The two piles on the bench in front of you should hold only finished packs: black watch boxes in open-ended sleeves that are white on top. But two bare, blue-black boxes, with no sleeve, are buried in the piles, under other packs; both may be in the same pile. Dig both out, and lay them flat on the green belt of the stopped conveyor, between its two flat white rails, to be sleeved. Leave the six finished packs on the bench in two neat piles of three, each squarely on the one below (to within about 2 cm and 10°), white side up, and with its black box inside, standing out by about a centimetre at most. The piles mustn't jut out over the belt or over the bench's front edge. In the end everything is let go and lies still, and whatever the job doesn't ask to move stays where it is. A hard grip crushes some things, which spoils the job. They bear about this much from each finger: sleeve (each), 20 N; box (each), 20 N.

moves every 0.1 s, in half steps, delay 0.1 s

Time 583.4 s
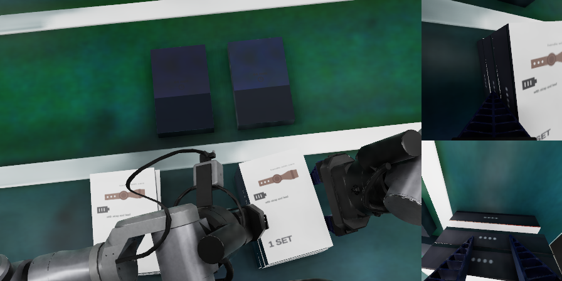C575 R546757289470595506525514404057e622675249 L517758282534588533591461512000e432707245

R489510495 L512508500
R486504496 L512500502
R485500494 L510498499
R490500497 L504500499
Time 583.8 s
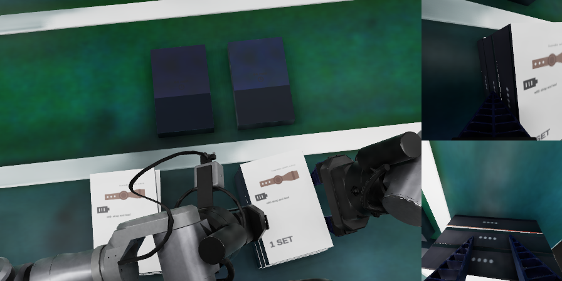C575 R546760289471595506524514404057e622676249 L518759283534588533591460513000e432708244

R498502498 L497504496
R506500499 L489502495
R516500502 L483502494
R514492504 L486492496
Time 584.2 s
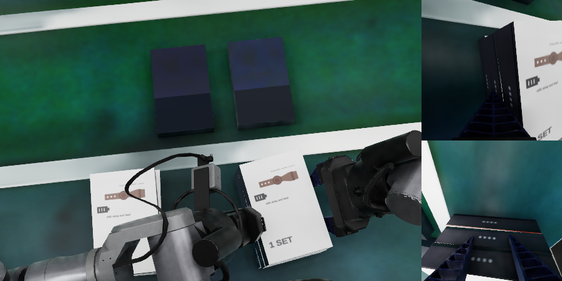C575 R547760289468595505525514404057e623675248 L517760282535587533590459512000e430708243

R506482503 L494480499
R502456500 L498456504
R504436502 L496436503
R501430504 L497426506
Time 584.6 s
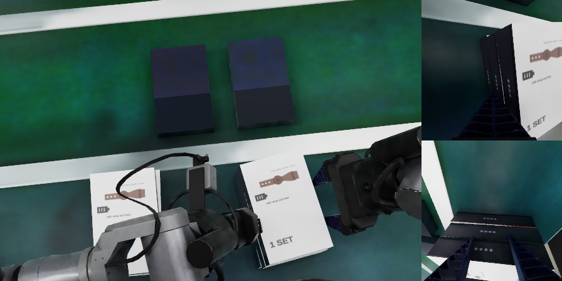C575 R548752289468595505524513404057e624671248 L515752281535588533590459512000e429706245

R502430502e508472497 L499428506
R502448502e504482497 L501446506
R502470502 L501466504
R502488498 L500484502
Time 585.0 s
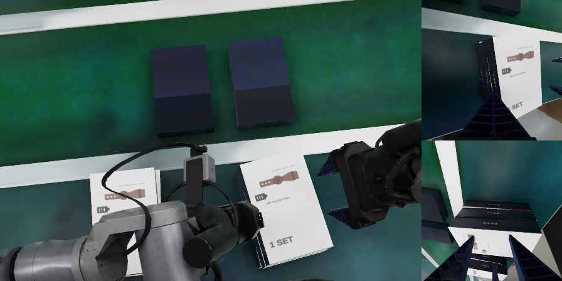C575 R549741290468595505524513404057e626666248 L515742281535588533590459512000e430703249

R500494502 L500494502e497488510
Le495490507
hold
hold
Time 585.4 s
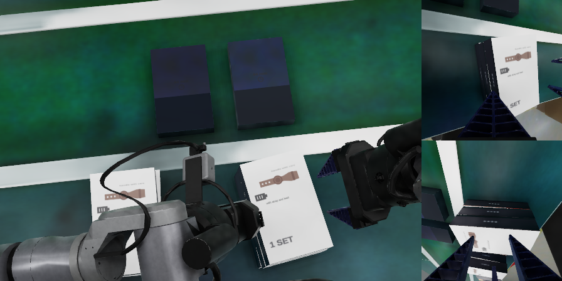C575 R549741290468595506525514404057e626665248 L515741281535587533590459512000e430701251

hold
R504492501500500500506 L496492499500500500514
R508484501500500500506 L490482501500500500514
R522466503500500500520 L480464501502498500540
R530454502500498500517 L472452500502498500540e471454524
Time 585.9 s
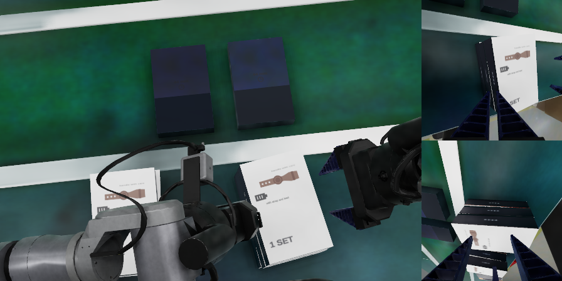C575 R550737290468595505525513404070e627661247 L513737281535588533590459512025e428698252

R533450506502500498526 L470444500502500500540e464440528
R533450506500502498519 L469444504502500500540
R526464503500500500516 L479458503502500500540
R520478505500500500508 L485472504502500500531e476458513
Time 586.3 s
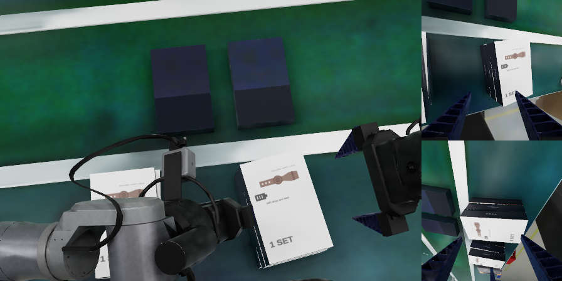C575 R556728290468595505525514404097e628654244 L507728280535588533590459512080e424691255

R510490501 L492486501500500500516e481466510
R504498501 L496496503502500500505
hold
hold
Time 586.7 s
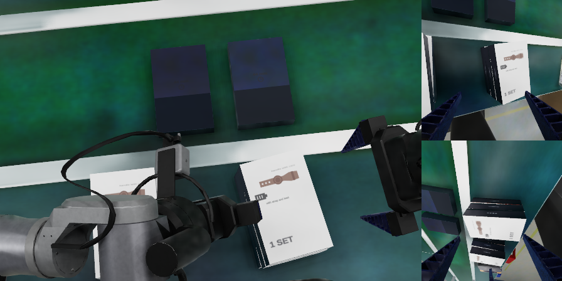C575 R557725291468595505525514404103e629651243 L506726280535587534590459512103e421687257

hold
hold
hold
hold
